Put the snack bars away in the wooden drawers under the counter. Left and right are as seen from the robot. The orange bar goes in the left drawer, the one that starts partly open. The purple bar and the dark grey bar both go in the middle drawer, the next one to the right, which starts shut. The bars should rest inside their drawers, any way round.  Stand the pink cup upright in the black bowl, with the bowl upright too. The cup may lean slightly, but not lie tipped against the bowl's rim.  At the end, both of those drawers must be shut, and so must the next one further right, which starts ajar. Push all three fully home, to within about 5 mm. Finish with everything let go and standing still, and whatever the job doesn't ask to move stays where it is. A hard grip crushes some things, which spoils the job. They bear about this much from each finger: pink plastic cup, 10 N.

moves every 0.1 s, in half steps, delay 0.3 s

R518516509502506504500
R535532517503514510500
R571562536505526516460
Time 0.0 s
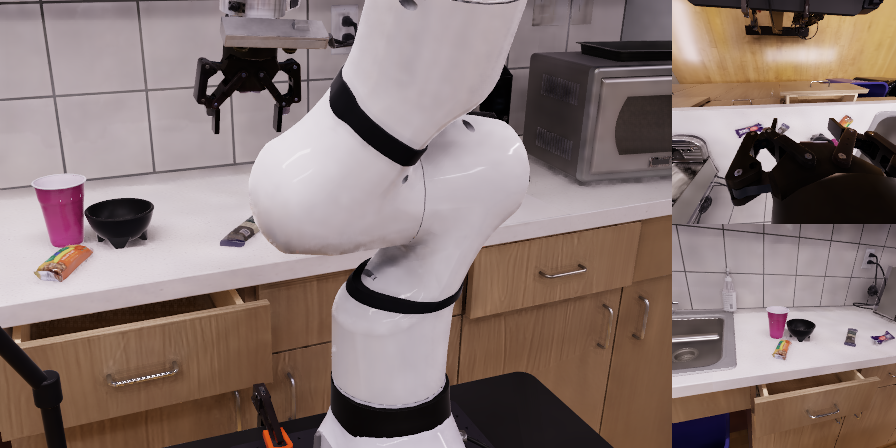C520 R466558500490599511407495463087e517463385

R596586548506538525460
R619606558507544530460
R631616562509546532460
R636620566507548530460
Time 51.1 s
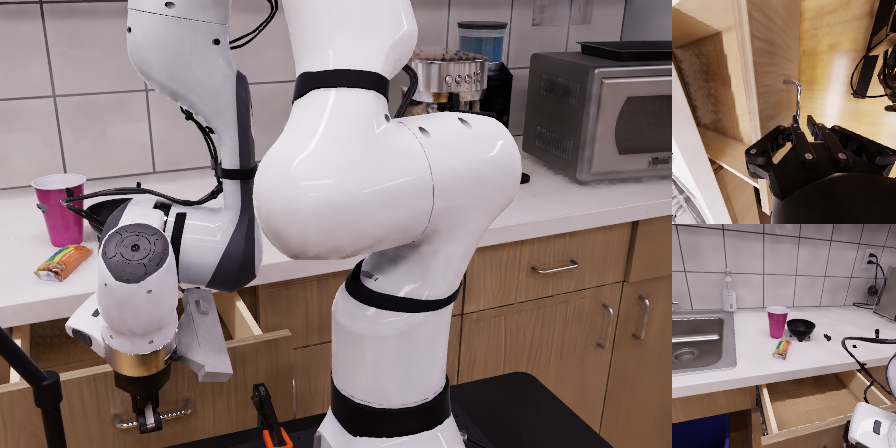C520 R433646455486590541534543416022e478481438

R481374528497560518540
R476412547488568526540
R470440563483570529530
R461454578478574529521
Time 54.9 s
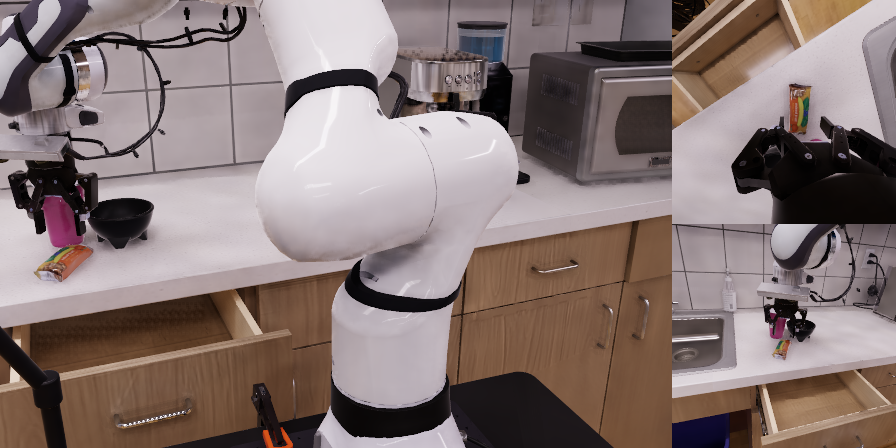C520 R386606521501600499401501512066e470496449

R494558508
R493542510506498502500
R493530510506498502500
R494516511506498502460
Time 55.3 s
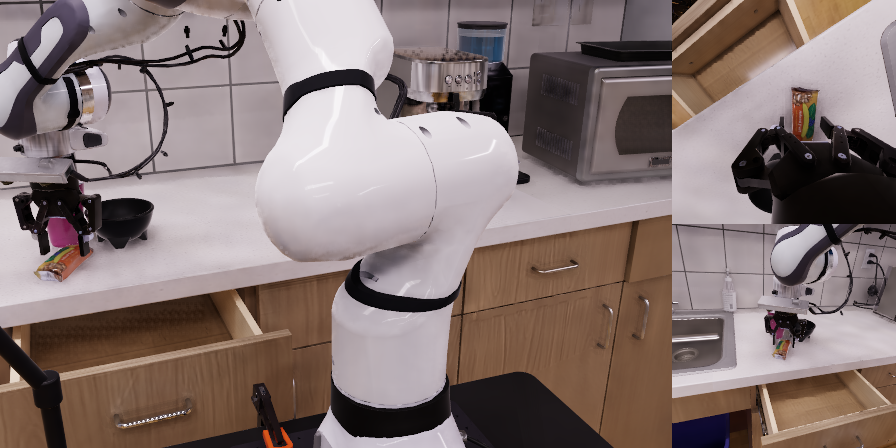C520 R386615520501600497401501512066e469499451

R493506512506498502460
R493502512507498500460
R496504509507498500460
R494480505507498500460
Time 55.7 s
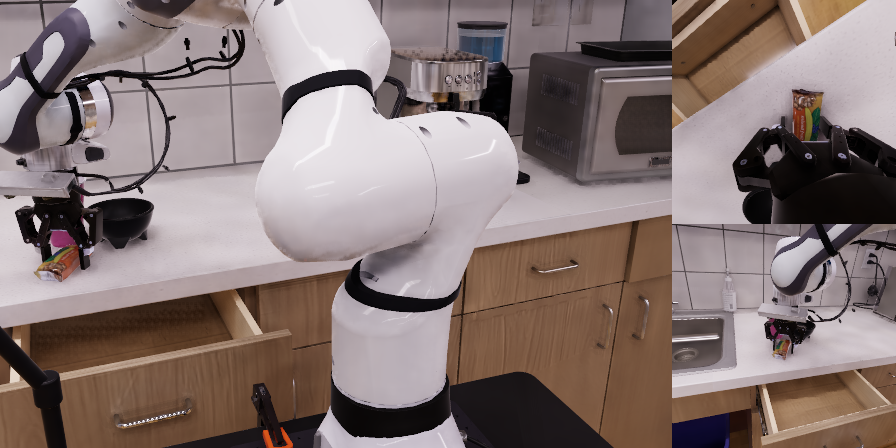C520 R386619520501600497401501512052e468501452

R489454504507498500460
R499422484506502499460
R513394462506506499490
R561416413502516497490
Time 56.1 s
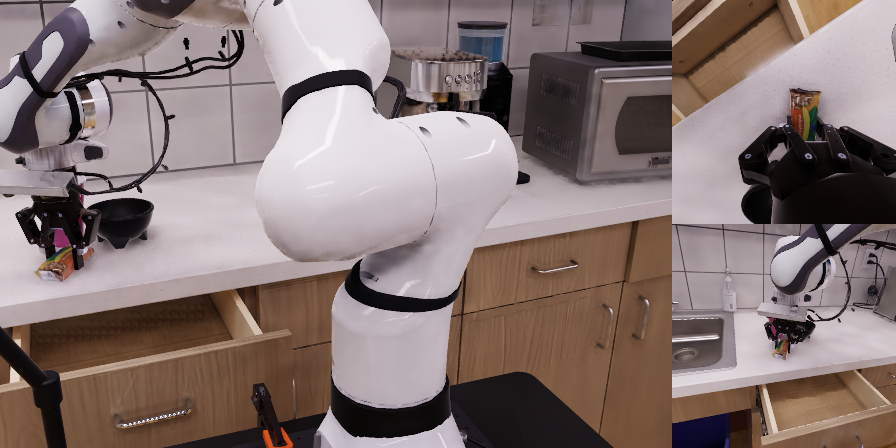C520 R385618521500600498401500512043e468500452

R605448369500524497490
R642482337500530497490
R660500323500532500490
R662524330502532501490
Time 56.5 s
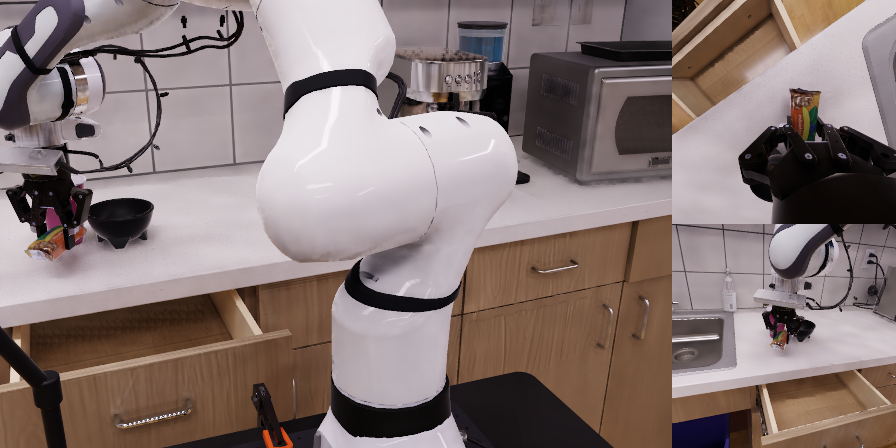C520 R385608517500600500401500517043e470494448

R656538342502530501490
R618554384503522502490
R583564425503514502490
R549544459503508502490
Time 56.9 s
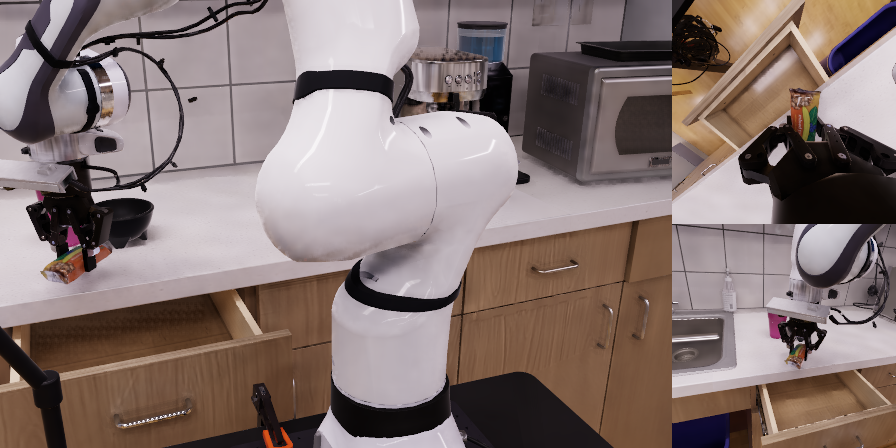C520 R401610496501600498405502531043e478480437

R527522481503504502490
R514504491
R509498494
R509496494
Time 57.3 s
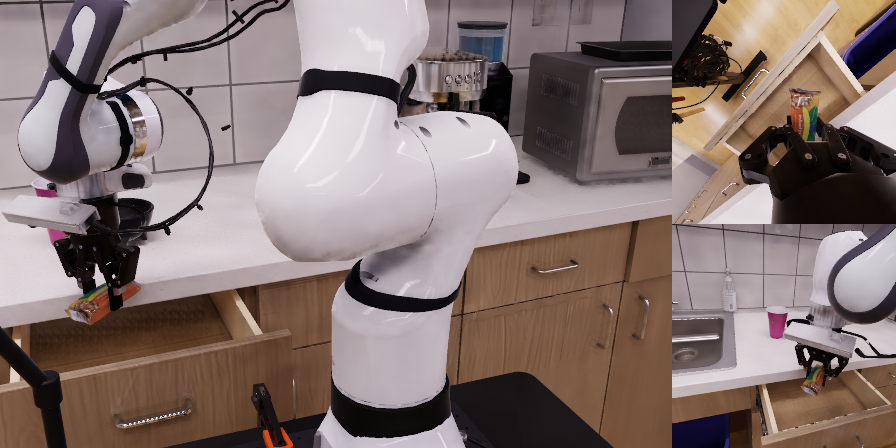C520 R413619485501600498408502538043e482476433

R509498494
R509496494
R509494494
R508492499
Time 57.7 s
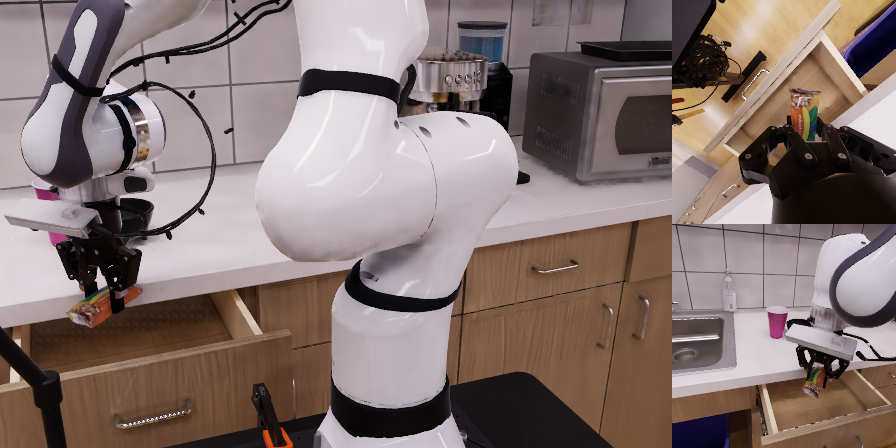C520 R413620484500600498408501539043e482476433

R506492499
R504496501
hold
hold
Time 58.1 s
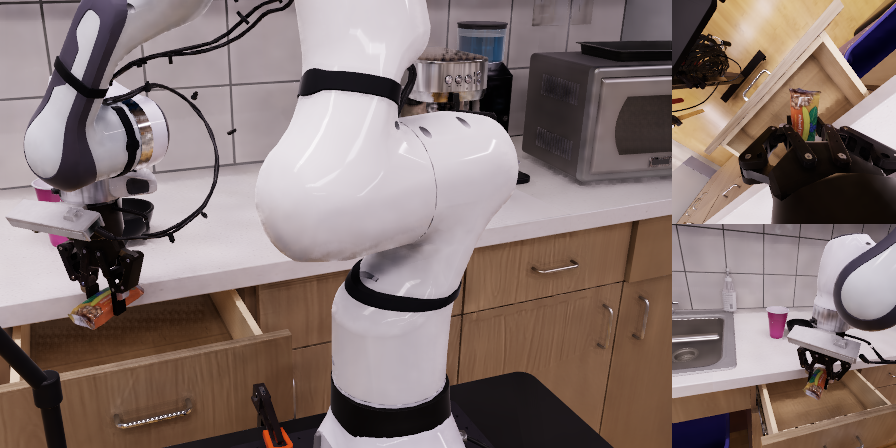C520 R414619484500600499408500539043e482475432

hold
R497502500
R497502500
R496502499
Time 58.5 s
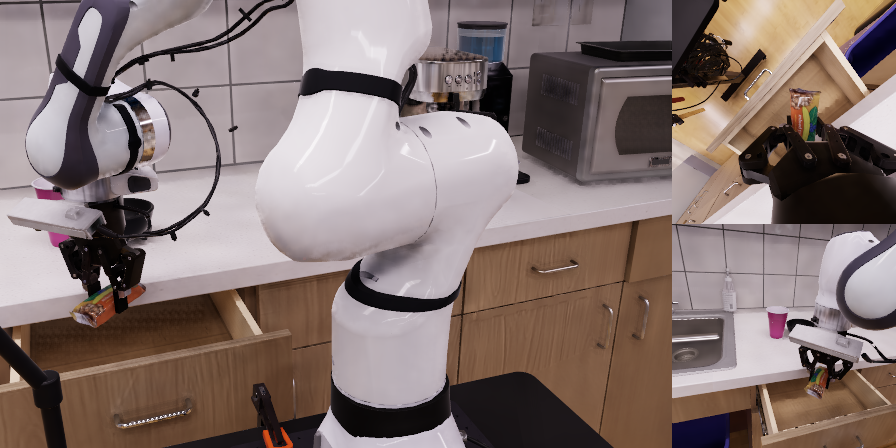C520 R415619484500600500408500539043e483475431

R496502499
R496502499
R496502499
R493530500
R493556500
R493600500
R493632500
R493654502
R492662507
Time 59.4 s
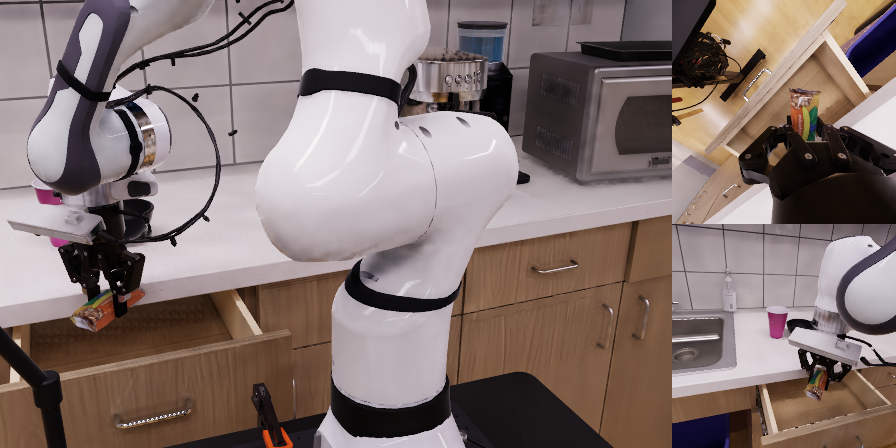C520 R414623483500600500408500539043e481478434

R489640512
R488616516
R488586516
R489564517
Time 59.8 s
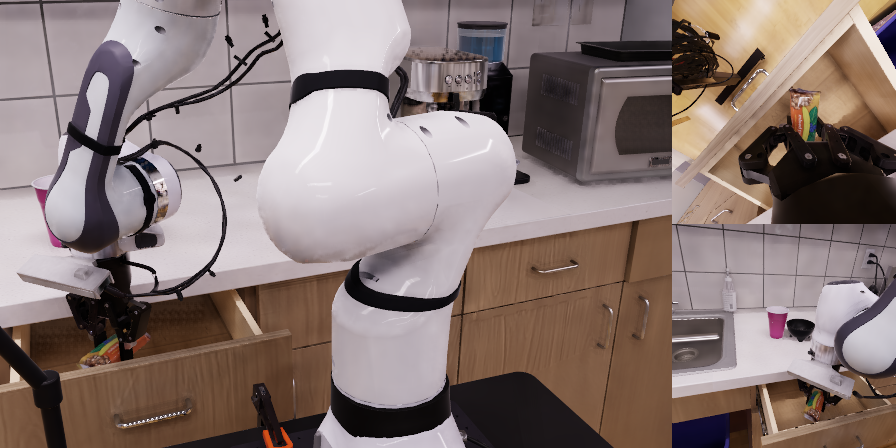C520 R415642482499600499408500539043e474486442

R491540516
R492522517
R493510515504500498517
R496504515504500498517
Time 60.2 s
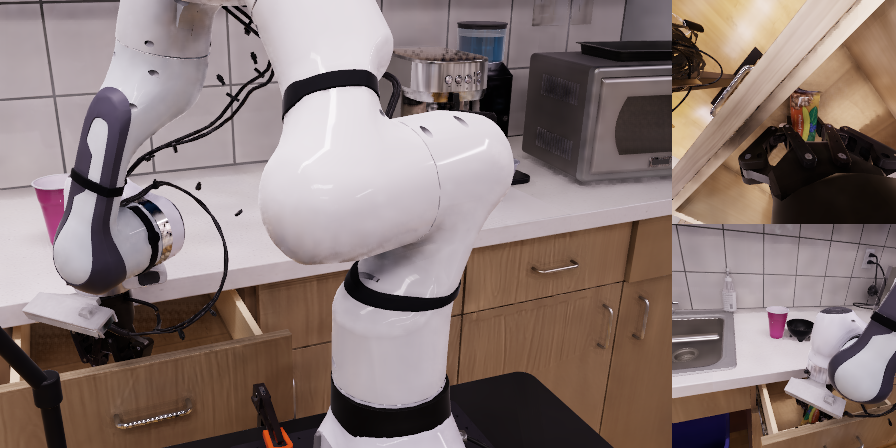C520 R414654482499600498408500539043e468495447

R499500512504500498517
R500498510502498497510
R500474510
R500450510
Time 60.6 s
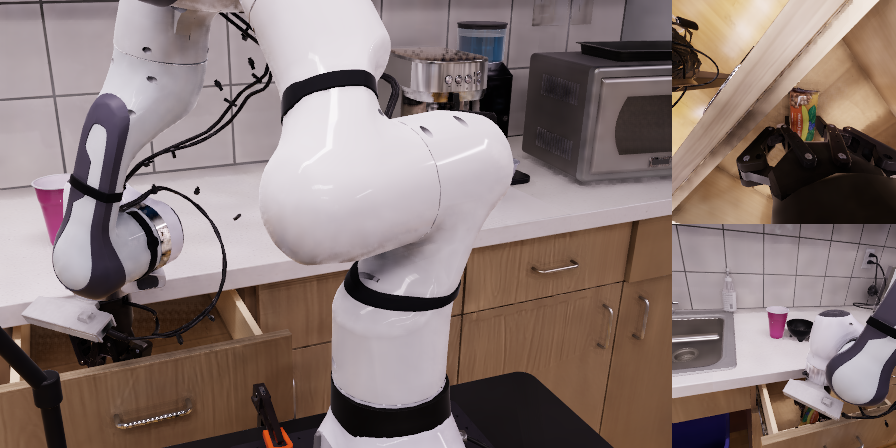C520 R413655482499600498408499539059e467497448

R502400507
R509358502
R522322487500494493500
R537304475502490491500
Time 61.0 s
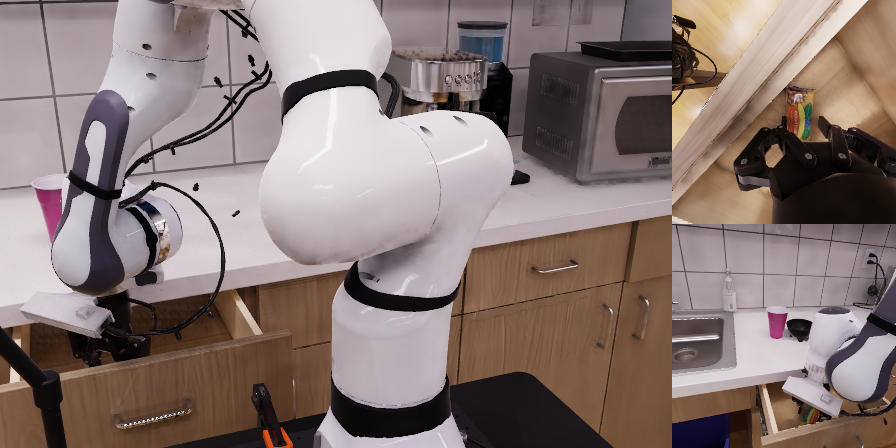C520 R412652484498600500408498539060e470493446

R569330432507466485460
R596362394511446478460
R616412367513430472460
R627446360516424469460
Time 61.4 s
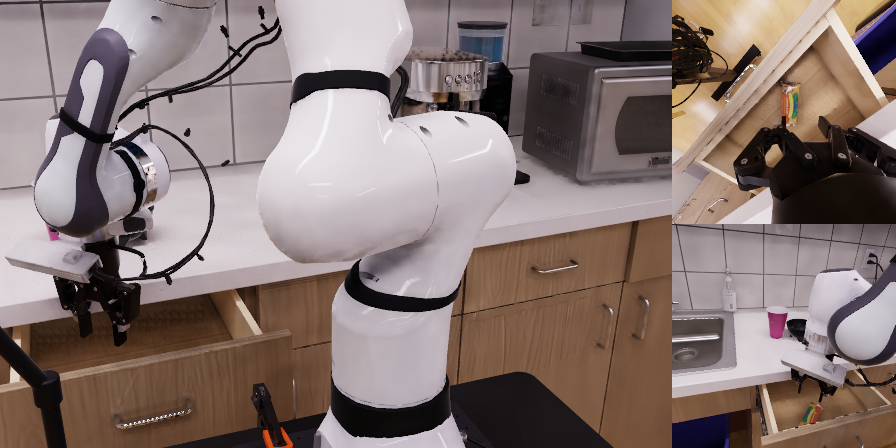C520 R411630485499600502407498536058e477482438

R628494361514422468465
R625526369513422467475
R604580393510434470485
R579620417505448476495
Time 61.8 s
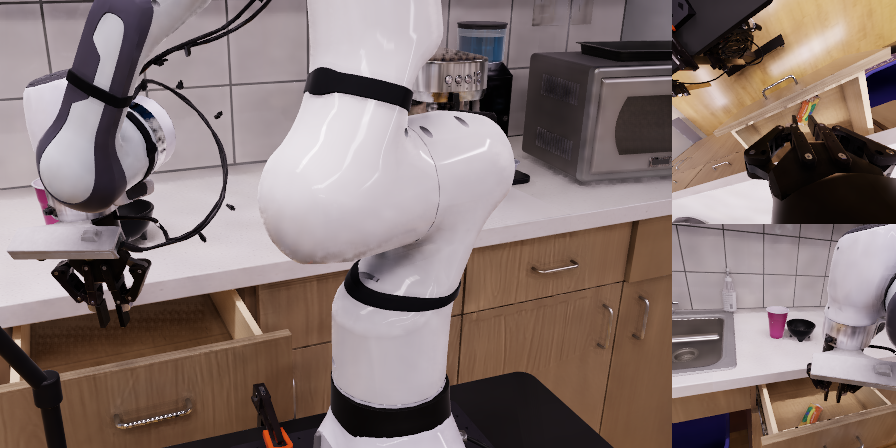C520 R425618465510599513401510499015e487469421

R544654448501468486500
R519678475496484492500
R498660506495496496500e364610593
R482634534e382604576
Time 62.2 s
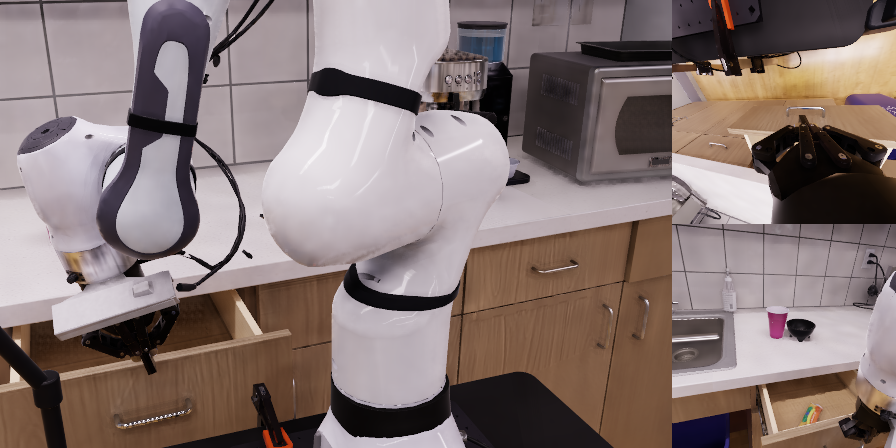C520 R440630450518596524408525469000e484471420

R472588549
R467552553504500498500
R469526554507498498500
R473512552508498499500
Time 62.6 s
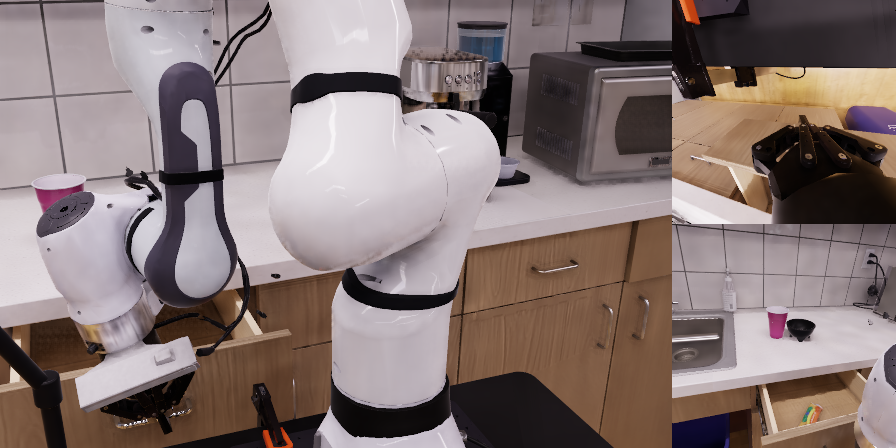C520 R441648450519596521409525467000e472480430

R471506568515498497500
R470506585521500496500
R459506617530500493500
R446506647538502493500
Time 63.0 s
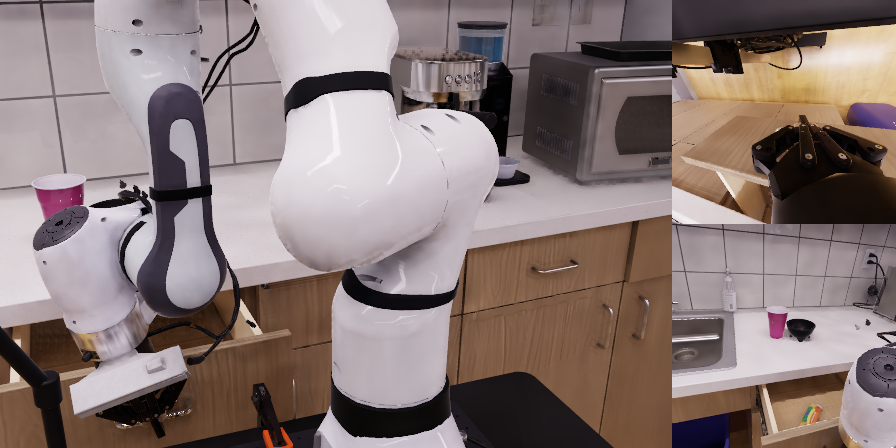C520 R437652456518596522408525469000e466486434

R437504668545504494500
R434506679546504495500
R434506679546504495500
R436506673545504494500
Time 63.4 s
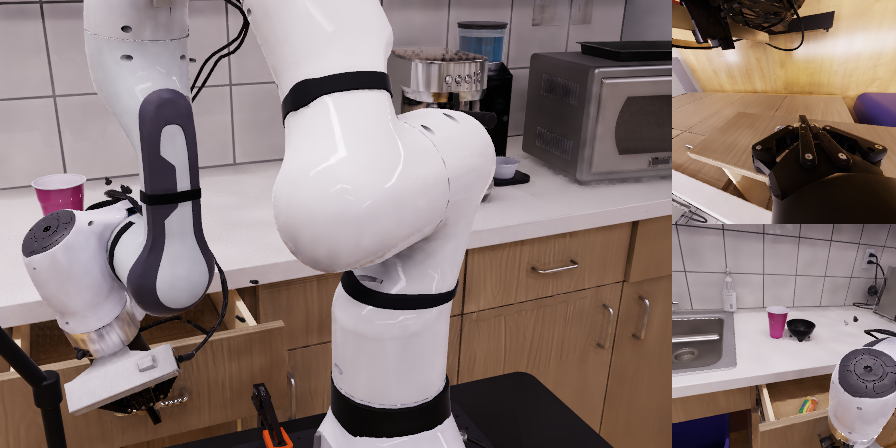C520 R433652465520593531409529472000e464488434

R445504652535502494500
R451504634524500495500
R460502605514500495500
R469502587509498494500
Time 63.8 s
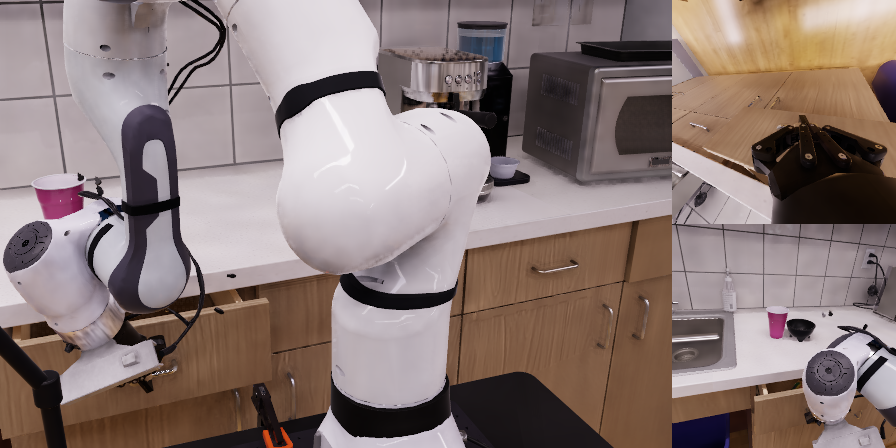C520 R425653488522584549408535481000e458495435

R475500572506498495500
R479500564505498494500
R480500560505498494500
R481498558503498492500
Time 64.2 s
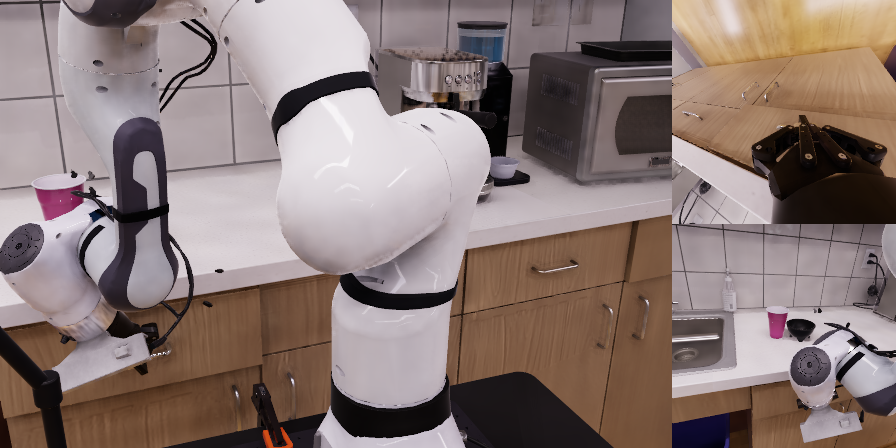C520 R420653499522582552408535484000e456499438

R484498551502500494500
R489498542502500494500
R492496534502500494500
R492494534504498495500
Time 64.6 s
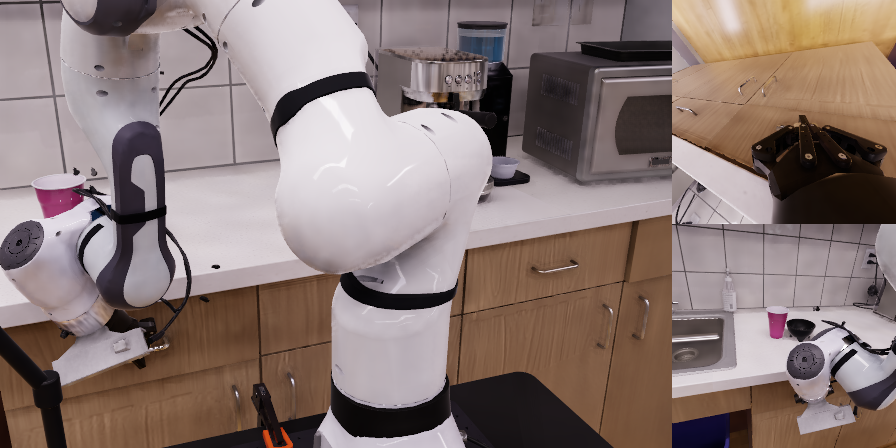C520 R418654503522582553408535483000e456501439

R492494534504498495500
R492494534504498495500
R493492532504500495500
R491490531505500496500
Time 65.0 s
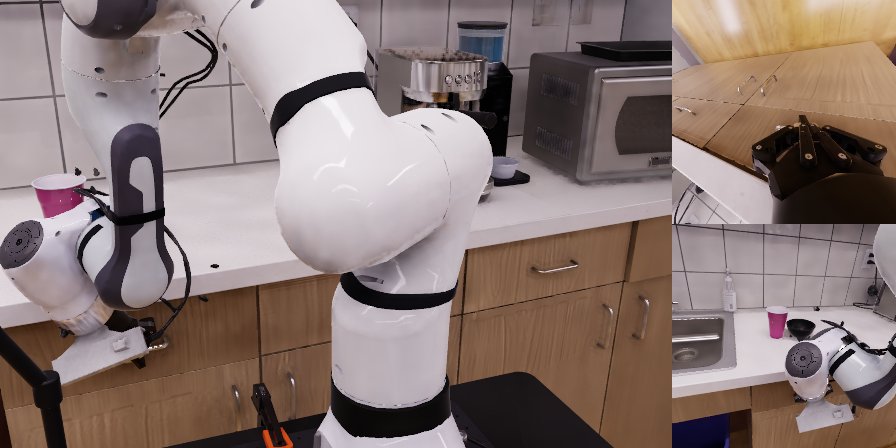C520 R418654503522582552408535483000e455502440

R491488531505500496500
R491488531505498496500
R493486530505498496500
R493486530507498498500
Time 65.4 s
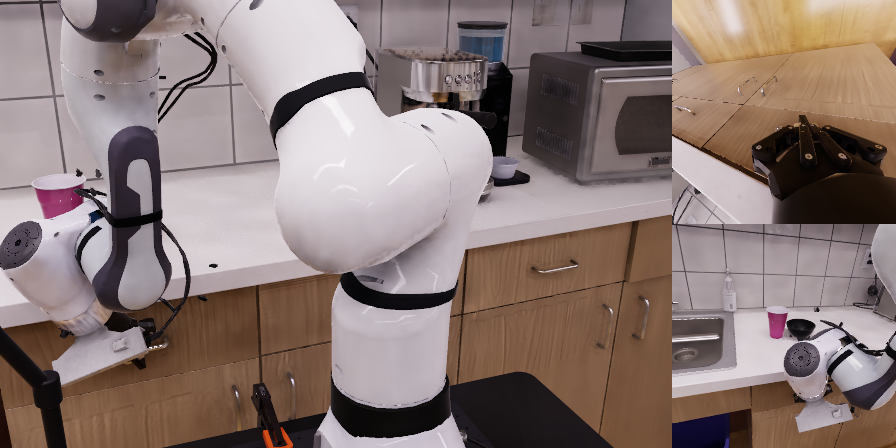C520 R418655504523582552408536483000e455503440

R493486530507500498500
R501488506507500498500
R512490481507500498500
R533492430506500499500
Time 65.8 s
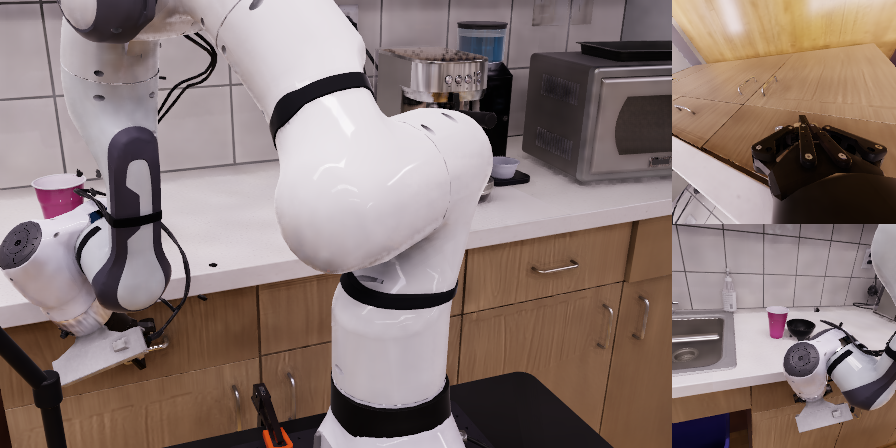C520 R418655504523582552409537483000e455503440

R552494379
R573468345497516508500
R584434333487532518500
R577386363481550528540
R574350390475564536540
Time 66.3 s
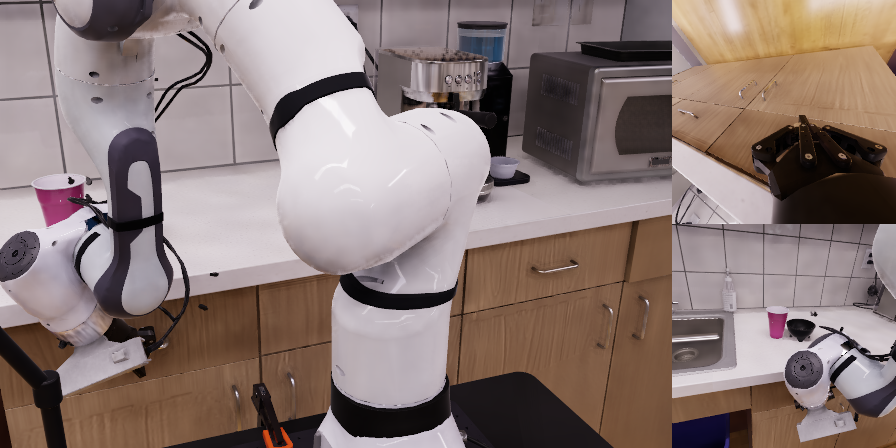C520 R421657493523582552408536485000e456499437

R559324429474572541540
R548312454473572542540
R531308479473570545540
R518312493475568546540
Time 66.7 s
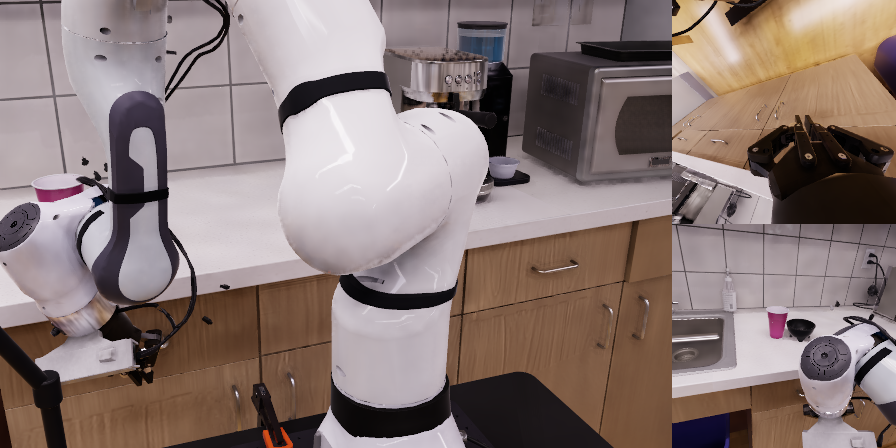C520 R427641480523590537403521510023e467485430

R498326509475566549540
R485342519476562552535
R478372536473560552525
R471398551470556553516
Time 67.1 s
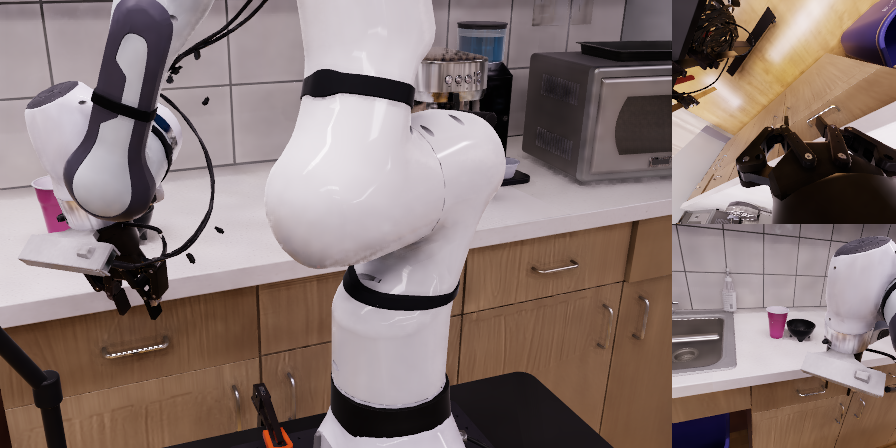C520 R427617482513597520409503541057e485471423

R459428574466552555506
R445450596464548558500
R430470618461544561500
R420484635462540564500
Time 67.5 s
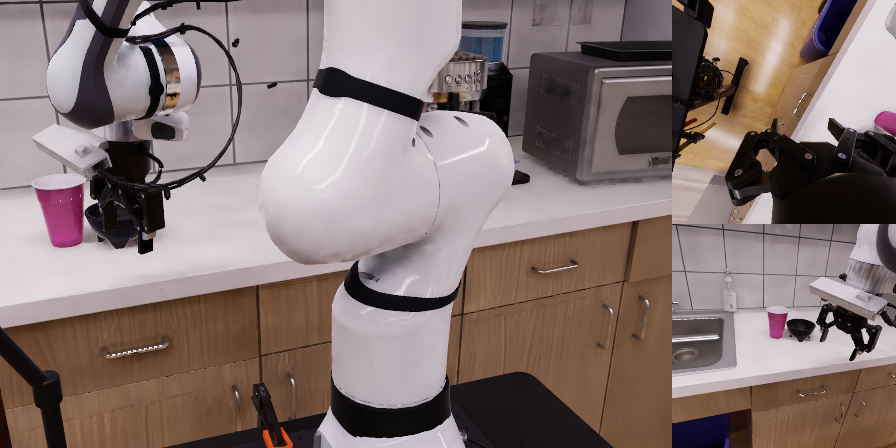C520 R421595492487599507429485569087e495466416

R412498652460538565500
R409506662458536566500
R408514671454534568500
R410520678451534568500
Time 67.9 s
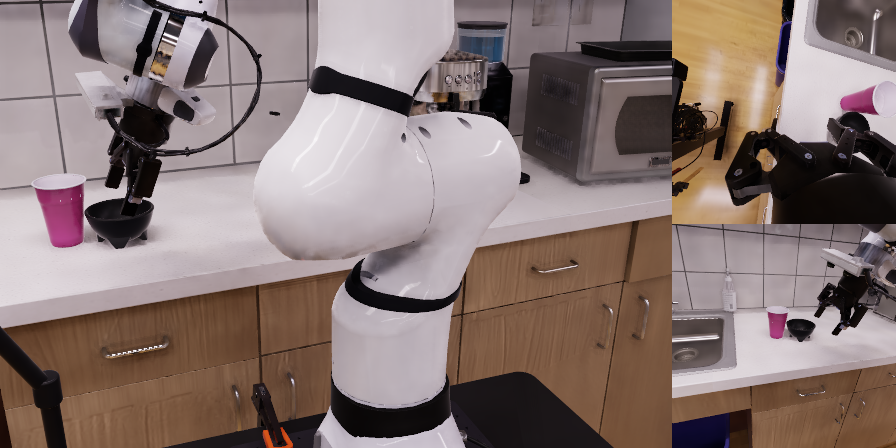C520 R411586512451587498457478588087e494470427

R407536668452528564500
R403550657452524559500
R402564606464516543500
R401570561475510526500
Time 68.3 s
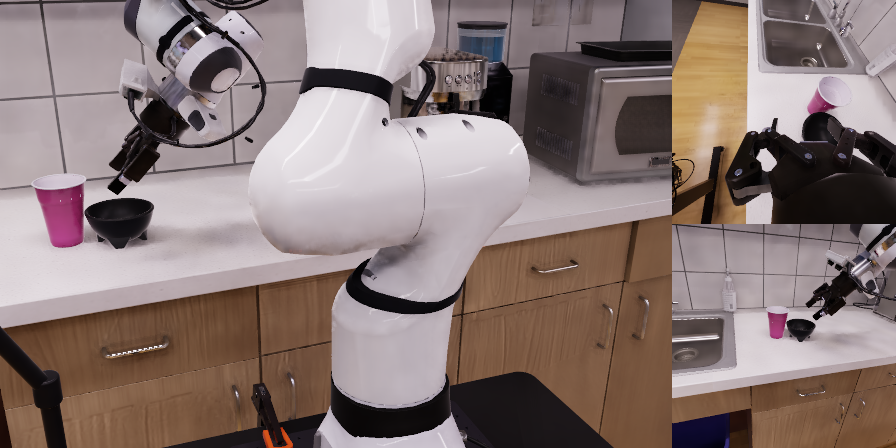C520 R401585538424565493480488597087e490483447

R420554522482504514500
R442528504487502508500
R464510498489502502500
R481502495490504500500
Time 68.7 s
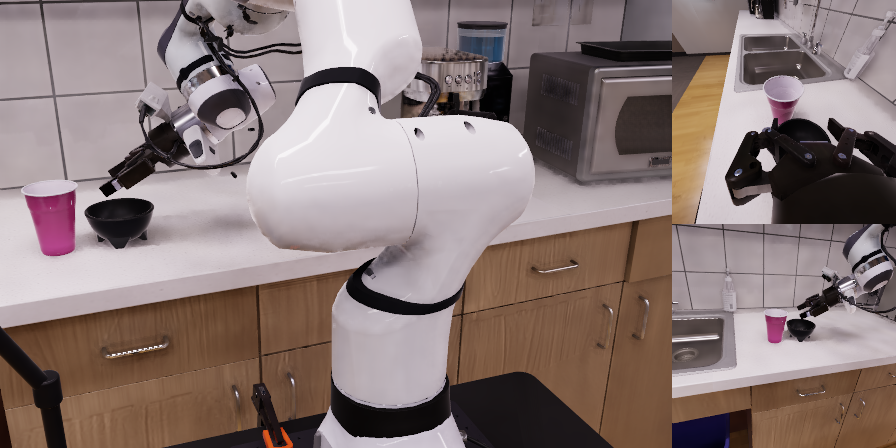C520 R391594551414550491487496599087e489499462

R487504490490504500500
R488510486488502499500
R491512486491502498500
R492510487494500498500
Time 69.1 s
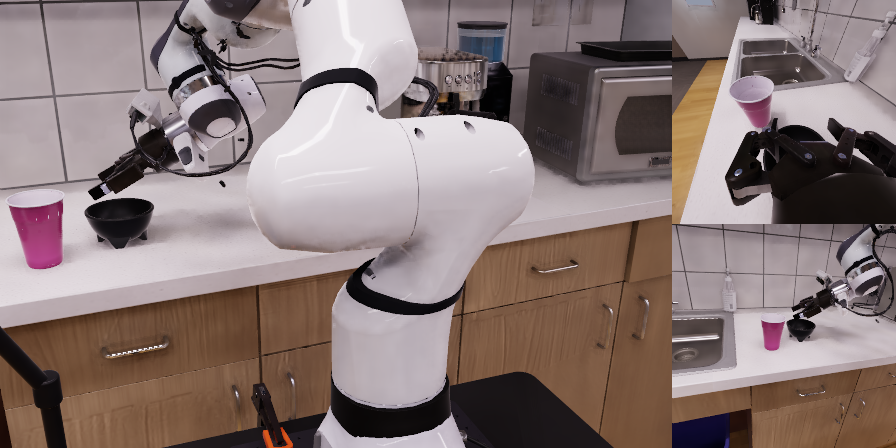C520 R388594553413548491488496599087e487503464

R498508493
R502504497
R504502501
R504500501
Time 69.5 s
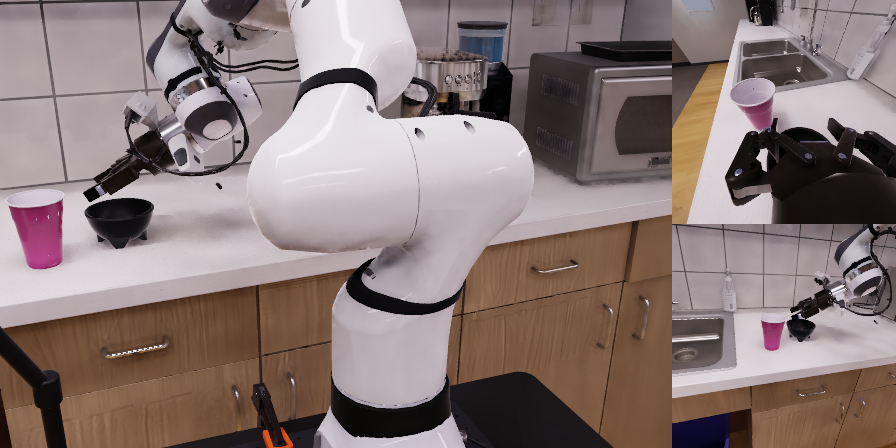C520 R386595551413548490488500599087e487504464

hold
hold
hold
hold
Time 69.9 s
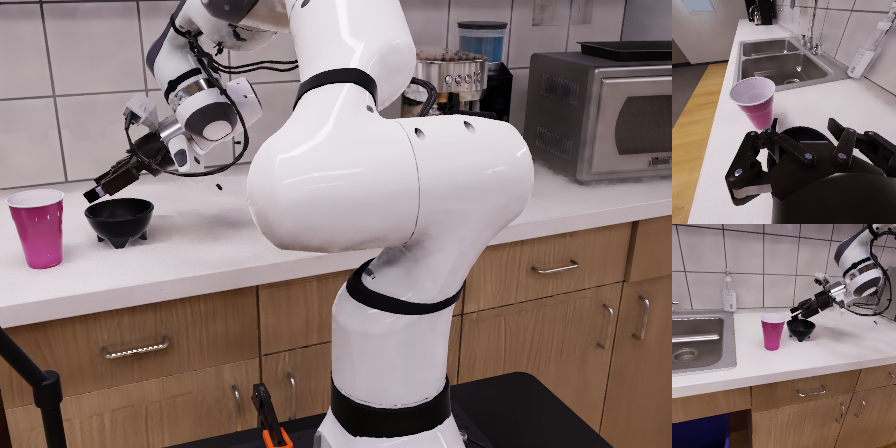C520 R386596551413549490489500599087e487504464

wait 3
R505496476502498501500
R508496453500494503500
R509500409500490503500
R511504373500486503500
R508508368500486503500
R506508376502486501500
R510502414503492502500
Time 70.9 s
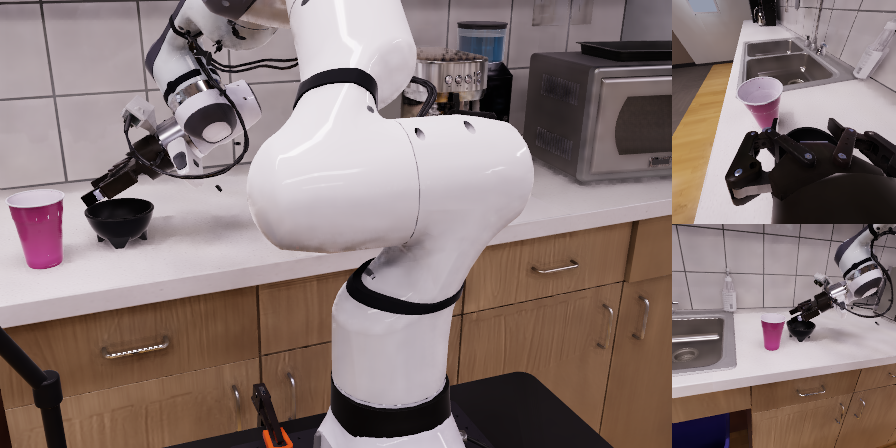C520 R386597544413548486485501599087e487501463

R512498448
R515496474
R514496485
R511496488
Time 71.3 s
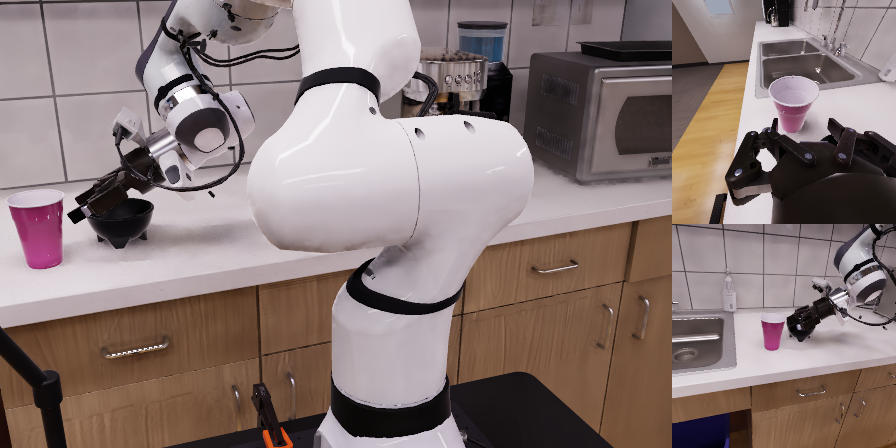C520 R385598530414547480479502598087e487496460

R507496488
R506498489
R505498494
hold
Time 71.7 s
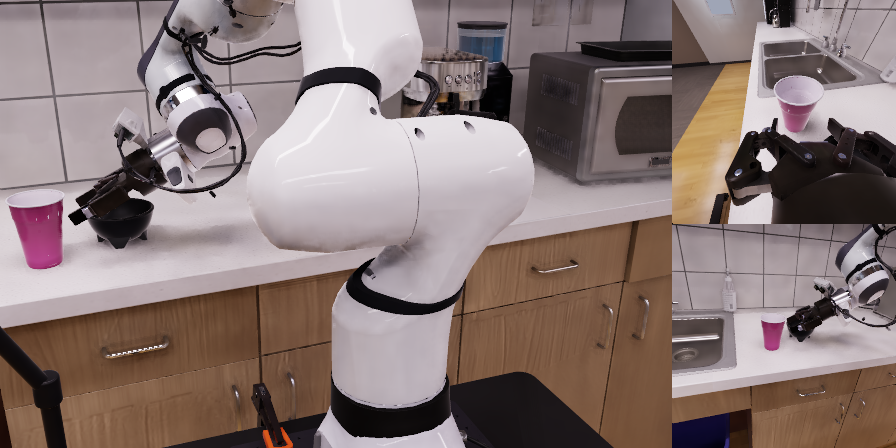C520 R386598529414546480478501598087e488495459

hold
hold
R498502503
R499502504
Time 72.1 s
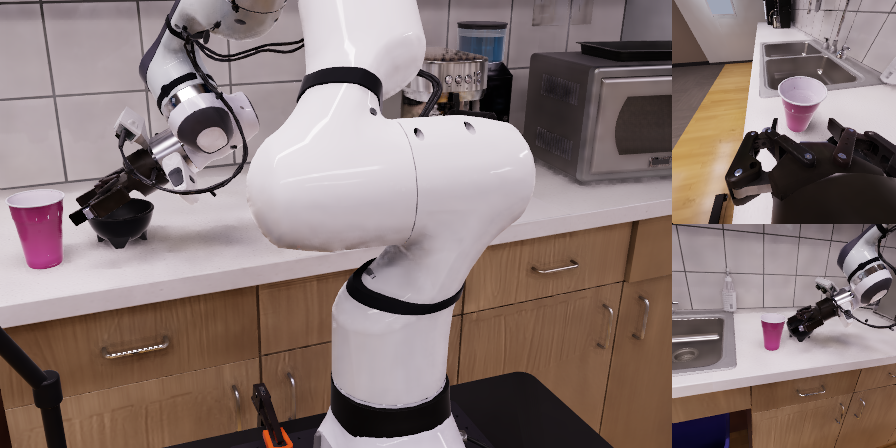C520 R387598528414547481479500598087e489494458

R498502503
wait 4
R480514500
R461524498
R440538497
R422546496
R421546498
